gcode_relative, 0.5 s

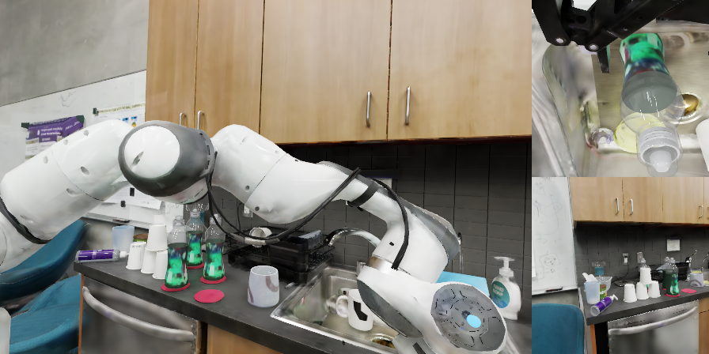R 492 -682 169, 85 -8 -53, 9 100 0, 88. Camera -163 -563 499, 91 41 0, 41 -91 4

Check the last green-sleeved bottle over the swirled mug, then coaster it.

G91 G1 X34.5 Y-3.5 Z-20.0 A0.0 B0.0 C0.0 S88.4
